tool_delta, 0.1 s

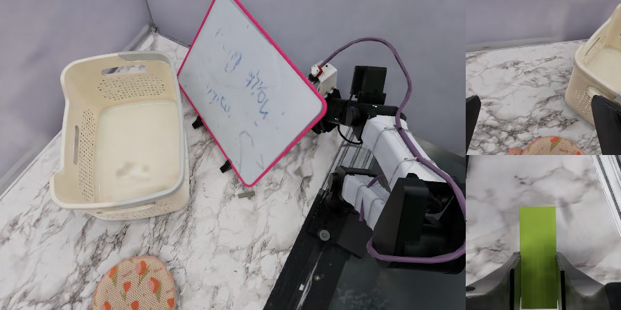R 206 684 411, -50 66 56, 76 2 65, 26. L -248 373 -81, -70 6 71, 71 -11 70, 92. Camera 754, 0 92 40, 100 -1 0

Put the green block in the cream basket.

R504500498500501500474 L500500500
